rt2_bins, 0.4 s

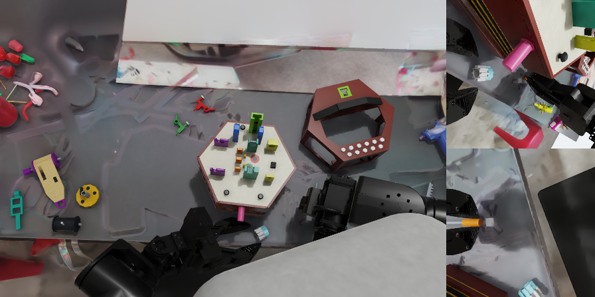R 284 -163 13, 11 -4 -99, 34 94 0, 11. L 228 -16 20, 20 -83 -53, -85 -41 32, 46. Camera 151 56 914, 31 -2 -95, -5 -100 0

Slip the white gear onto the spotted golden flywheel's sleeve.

0 128 128 128 128 128 128 255 129 123 125 128 128 128 132
